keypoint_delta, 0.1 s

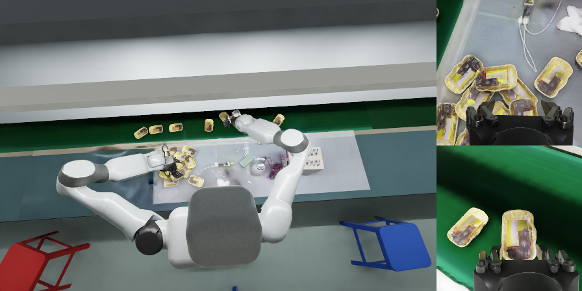R 51 1311 620, -30 84 44, 83 0 56, 57. L -242 1275 275, 31 94 10, 29 0 -96, 82. Camera 1374, -1 95 32, 100 1 0

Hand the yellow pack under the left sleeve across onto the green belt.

R502509526524500527503499494 L489501489496502504493502494
